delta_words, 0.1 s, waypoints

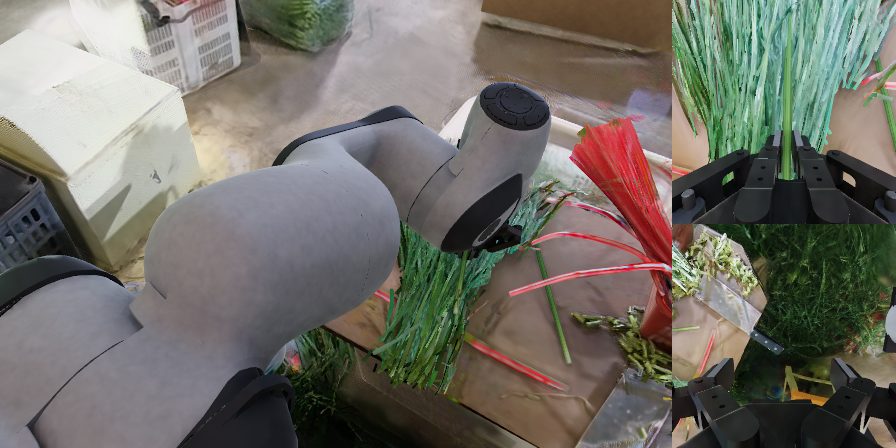R 321 454 139, 1 100 1, -11 2 -99, 85. L 192 684 516, 5 98 20, 97 0 -26, 9. Camera 764, 0 77 64, 100 0 0

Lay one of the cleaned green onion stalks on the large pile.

L right 0 tipaway 0 close 1
